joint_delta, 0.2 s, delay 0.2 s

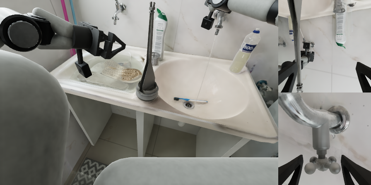R joints -78 25 -59 -55 -82 1 -67, 753 -311 301, 65 -70 -28, 75 66 9, 59. L joints -47 97 -39 -139 -96 -13 11, 480 148 259, 65 -63 -42, 69 72 -1, 89. Torso joints 617. Base. Camera 62 61 457, 70 1 -72, 0 -100 -1

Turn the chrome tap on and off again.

R501500500500500502494487 B500500500
